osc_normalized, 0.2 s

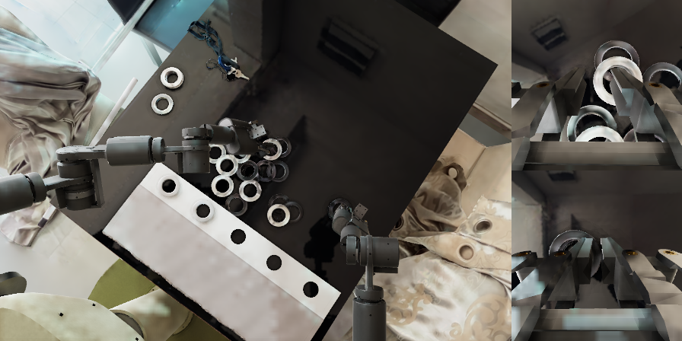R 607 -308 33, 38 0 -93, -2 -100 0, 9. L 646 15 34, 44 -30 -85, -56 -83 0, 29. Camera 365 -145 1202, 16 11 -98, 58 -82 0

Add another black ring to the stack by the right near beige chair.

[0.000, 0.002, -0.002, 0.000, 0.000, 0.000, 0.83, 0.013, -0.001, -0.011, 0.000, 0.000, 0.000, 0.21]
